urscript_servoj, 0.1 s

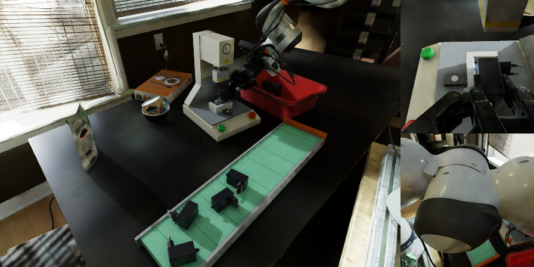R joints -49 58 13 -79 45 107 48, 626 -252 118, 32 78 -54, 93 -37 1, 28. Camera 191 502 535, 51 -63 -59, -80 -60 -4
servoj([-0.8517, 1.0065, 0.2350, -1.3711, 0.7772, 1.8721, 0.8419])
rq_move(174)

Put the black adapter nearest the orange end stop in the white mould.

servoj([-0.8438, 1.0151, 0.2350, -1.3537, 0.7876, 1.8503, 0.8695])
rq_move(255)
